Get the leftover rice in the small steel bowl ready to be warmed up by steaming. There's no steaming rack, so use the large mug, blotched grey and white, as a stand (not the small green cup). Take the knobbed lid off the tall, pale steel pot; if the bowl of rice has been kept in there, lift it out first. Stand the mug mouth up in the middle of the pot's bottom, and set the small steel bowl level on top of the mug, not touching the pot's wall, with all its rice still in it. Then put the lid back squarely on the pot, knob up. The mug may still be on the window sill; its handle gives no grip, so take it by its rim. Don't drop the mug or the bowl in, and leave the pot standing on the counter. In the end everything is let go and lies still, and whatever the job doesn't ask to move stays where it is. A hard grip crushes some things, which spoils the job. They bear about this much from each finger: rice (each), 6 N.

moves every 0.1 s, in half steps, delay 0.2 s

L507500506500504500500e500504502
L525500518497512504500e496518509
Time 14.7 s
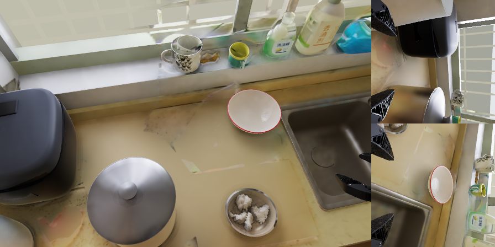C558 R604666323452559566582502558093e592658218 L422664258506526596600502493092e457616126

L544498532496524507500e494538519
L560492545496534509500e489556530
L561490550494538511500e485568540
L556482546491538514500e483574552
L542476542490534516500e481576559
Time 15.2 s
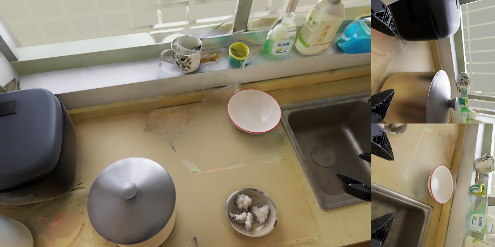C558 R604666323452559566582502558093e592658218 L432666264524532592596506473092e456624130

L527468536490530516500e477576569
L512460531489524514500e476572575
L499450526491516512500e475566579
L492442521494510509500e478554575
L491442514497504505500e479544569
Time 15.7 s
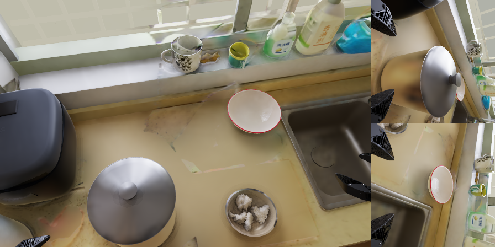C558 R604666323452559566582502558093e592658218 L441662271543548577584511446092e451642146

L490444510e483534560
L494452507500500500500e486524548
L495470505e489516532
L499484506e495506513
L500494502
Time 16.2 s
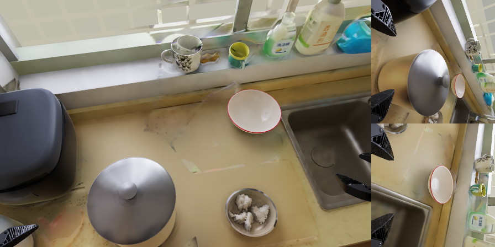C558 R604666323452559566582502558093e592658218 L439650273544552573582510443092e447651160

hold
hold
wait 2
L507498506502502500500e497502505
L528494524503510496500e484508527
L556488546502522492500e463516558
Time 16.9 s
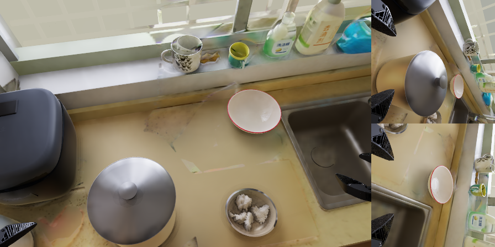C558 R604666323452559566582502558093e592658218 L439649274544552573582511443092e445652163

L579484562500530490500e447516585
L596482567499536494500e437510603
L605484563494540499500e431500614
L601492552489540504500e428486620
L587502541487538512500e431474616
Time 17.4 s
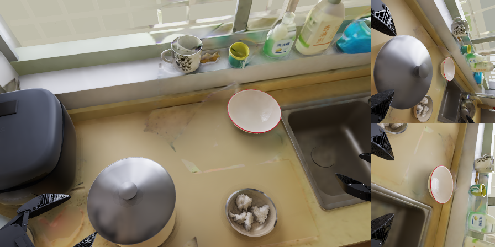C558 R604666323452559566582502558093e592658218 L456645286562549561567507427092e435654180

L566512528484532517500e435462605
L545520520481524521500e442456590
L524524513483518521500e452456574
L511522508488512518500e465462550
L501516504492506511500e478476528
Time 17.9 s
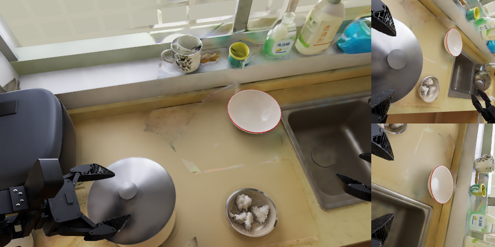C558 R604666323452559566582502558093e592658218 L473647294568564536545502411092e419647205

L502508500495502505500e491490512
hold
hold
hold
hold
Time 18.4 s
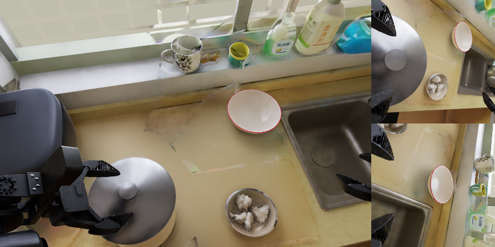C558 R604666323452559566582502558093e592658218 L473649295565570530542500409092e415642211

L501504504500500500472
L500506508500500500472
L500504508500500500460
L499502504500500500460e492494498
L500500502502500500460e493494496
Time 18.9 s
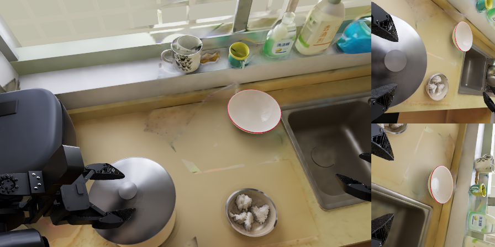C558 R604666323452559566582502558093e592658218 L473650296565570530542500409070e415643212

L498500502502500500472
L500498500500500500484
L500500500500500500488
L500500500500500500488
L500500500500500500488
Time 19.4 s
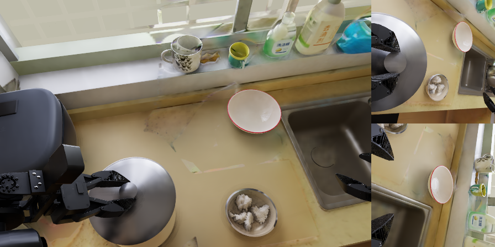C558 R604666323452559566582502558093e592658218 L473650296565570530541500409036e414641212

L484466509500498500490
L468430518500496500490
L440422534504492501490
L423434543504490501490e453442519
L415442545502488500490e450436512
L408438548504486503490
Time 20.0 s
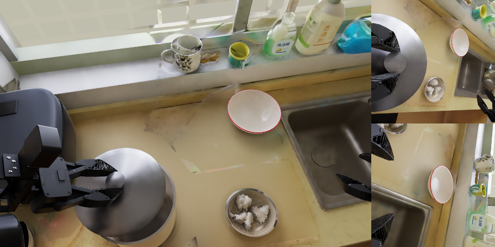C558 R604666323452559566582502558093e592658218 L466640299565570531544499410036e409635217

L410438547502486500490
L415440543502488500490
L415440545502488500490e465432509
L418442542502490500490e466426507
L409440544502488502490
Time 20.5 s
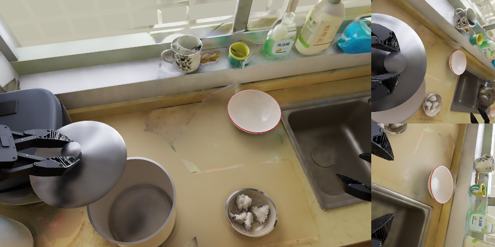C558 R604666323452559566582502558093e592658218 L447627309561570537552500414036e401623221

L415442543500488500490
L451464527500492500490
L482486508e492480498
Le495490495
L496496501
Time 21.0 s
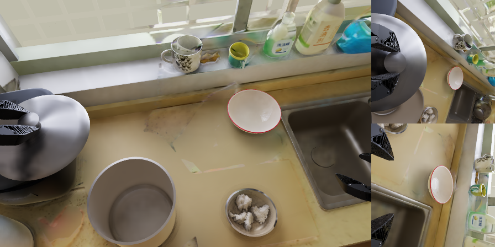C558 R604666323452559566582502558093e592658218 L429615319558570542559500419036e396608224

L498494502
L498496502
hold
hold
R497500505e500500502
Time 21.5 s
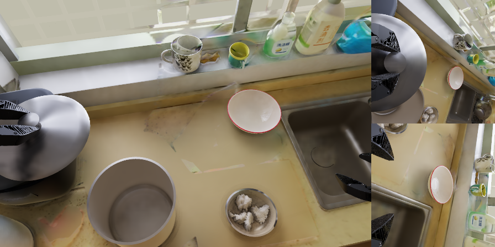C558 R604666323452559566582502558093e592658218 L428615319558570542559500419036e395608223

R488500520504498503500e498500510
R473498539507498506500e494502519
R457496558508496510500e491502531
R437492577510494512500e489500543
R423486592513494515500e485500550
R409480603515494517500e484496558
R395476611515494517500e481494563
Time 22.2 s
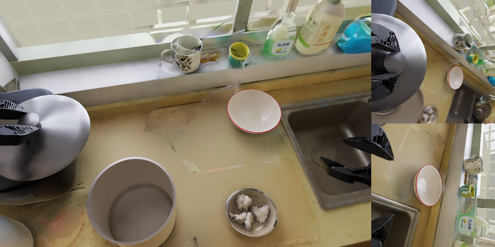C558 R595665337447550569580504559093e590658225 L428615319558570542559500419036e395607223

R380468614515492517500e479490571
R367460615512492519500e478484575
R359454615510494519500e477478579
R352450610508496518500e477474581
R348448601507496516500e475468581
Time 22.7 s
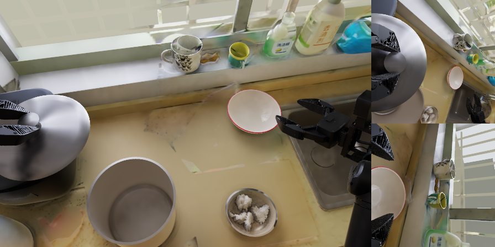C558 R566657366438532572577509563093e585656241 L428615319558570542559500419036e395607223

R348450593503496513500e475462581
R351452585500498510500e473456580
R359458577497502505500e474450576
R369464567496504501500e475446572
R383472559495506497500e476444566
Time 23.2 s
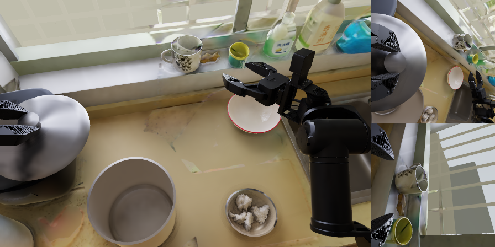C558 R530646391435521573576518563093e578647261 L428615319558570542559500419036e395607223

R403482553493510494500e477440563
R424490549492512490500e480440557
R445496546492514488500e481438551
R469496542493518484500e482438545
R490502539492520482500e485440540
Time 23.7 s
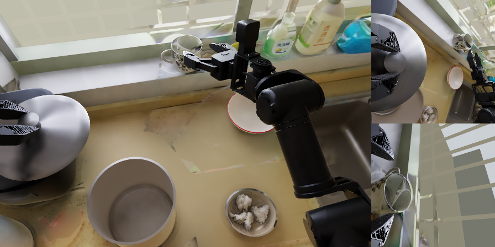C558 R505642406443529577582519554093e572633277 L428615319558570542559500419036e395607223

R504502538494522482500e486442536
R521500537495522483500e488446530
R530498531495522483500e489450524
R539494529497522485500e492456521
R538492522499518485500e493462515
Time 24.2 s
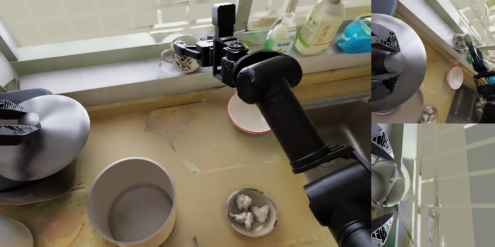C558 R506643415464541584593509535093e569619286 L428615319558570542559500419036e395607223

R537494518499514487500e496470511
R528494514498512491500e494476509
R519496508499508496500e497484505
R504496503e500494502
hold
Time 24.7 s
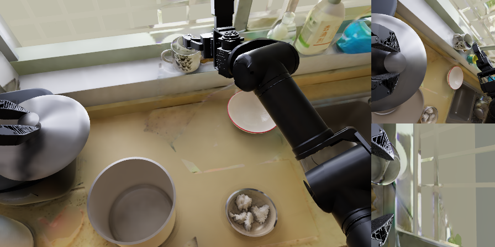C558 R514641420481545587598501521093e567611289 L428615319558570542559500419036e395607223

hold
hold
hold
R498508502500500500460
R495518503500500500460
R494522501500498498460
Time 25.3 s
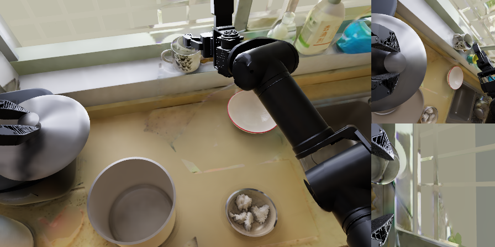C558 R514641420482545587598501520091e567610289 L428615319558570542559500419036e395607223

R494520501500500498460
R496520501498500500475
R494520501498500500485
R496512501500500500495
R494512501e502492502
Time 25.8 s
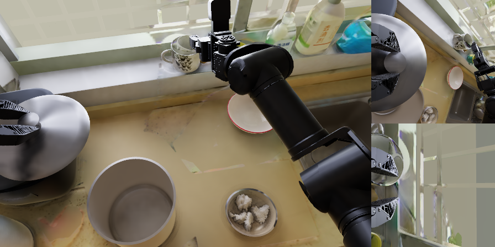C558 R514646421482545587598500520036e565610289 L428615319558570542559500419036e395607223

R496512501e501490504
R504512503
R500508502
R496508501
R496508501
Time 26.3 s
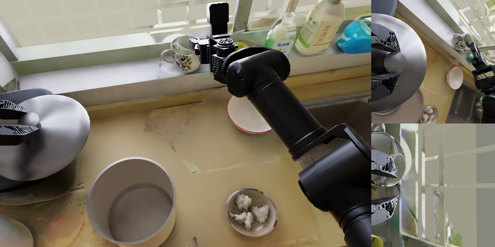C558 R513649421482545587598500520033e564609289 L428615319558570542559500419036e395607223

R496508501
R496510499
R496508501
R496510501
R496510501
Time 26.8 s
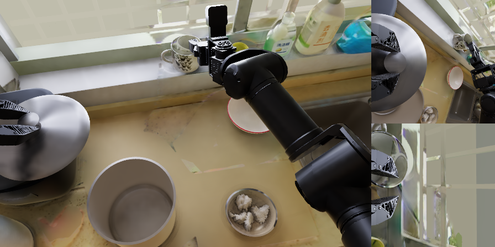C558 R512650422482545587598500520033e562609289 L428615319558570542559500419036e395607223

R496508501
R496504499
hold
hold
hold
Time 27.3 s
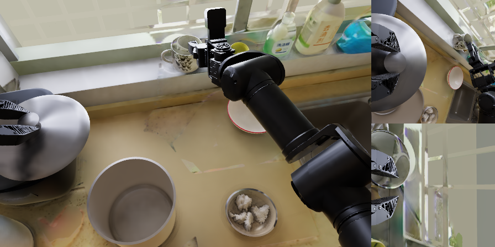C558 R512652422482545587598500520033e561608289 L428615319558570542559500419036e395607223

hold
R498502500500500500467
R500502500500500500467
R500502500500500500476
R502502498500500500489
R502502498500500500489
R502502500500500500489
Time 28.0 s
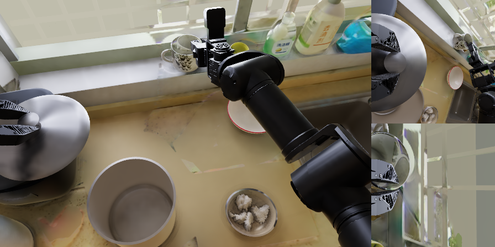C558 R511652422482545587598500521012e561608289 L428615319558570542559500419036e395607223

R503460484498494500490
R505418466498488500490
R506400440505474503490
R501408416507464504493
R508426402504462501493
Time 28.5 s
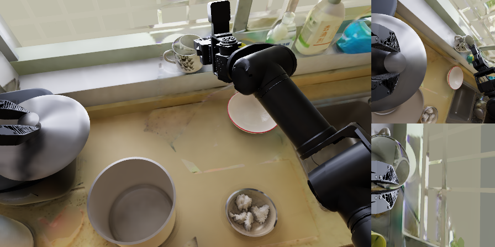C558 R513644416476548585596499527009e571610289 L428615319558570542559500419036e395607223

R506424401504462503493
R503442446505478503493
R501470486504494503493
R495488497
R496488499
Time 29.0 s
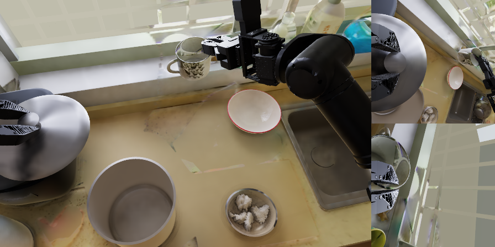C558 R515631397455547576586500551009e595613285 L428615319558570542559500419036e395607223

R498486502
R496486501
R498486502
R498490502
R500494502
R500496500
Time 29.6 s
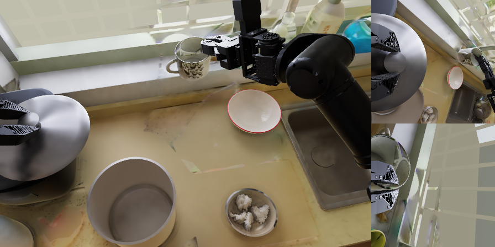C558 R514630397454546576586500552009e595613285 L428615319558570542559500419036e395607223

hold
hold
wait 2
R500512498500498500493e505506497
R500542490502492500493e517520485
R498586473502482500493e533538470
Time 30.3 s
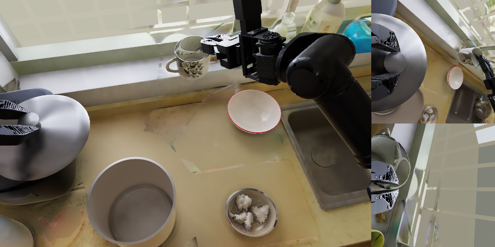C558 R514630397453545576585501552009e596614284 L428615319558570542559500419036e395607223

R497632446500472500493e546550457
R493656415498464498493e555554444
R494666384499458496493e556550436
R489660359497452495493e555544434
R493646347493454492493e549532441
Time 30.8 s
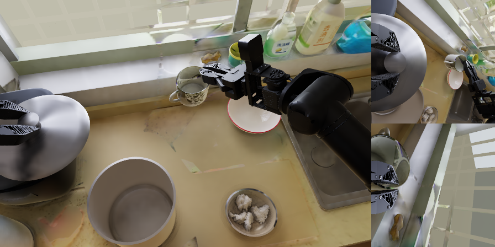C558 R512652385436541565571500571009e605622276 L428615319558570542559500419036e395607223

R496614362493462494493e539522451
R499572408495476497493e523512468
R500534459496490499493e509506488
R500510490
R499504496
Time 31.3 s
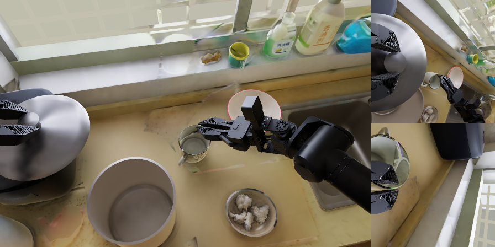C558 R511678356421545540545500589009e615628264 L428615319558570542559500419036e395607223

R501506496
R499506496
R499506496
R498504498
hold
hold
